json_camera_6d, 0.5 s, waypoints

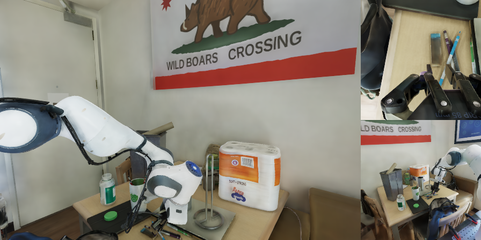R -92 445 722, -40 83 38, 58 -10 81, 32. Camera 569, -2 -99 -11
{"arm": {"position": [-0.092, 0.445, 0.722], "rotation": [-0.711, -0.547, 0.441, 0.577, -0.096, 0.811], "gripper": 0.032}}

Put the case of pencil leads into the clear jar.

{"arm": {"position": [-0.120, 0.464, 0.746], "rotation": [-0.726, -0.538, 0.427, 0.560, -0.103, 0.822], "gripper": 0.032}}
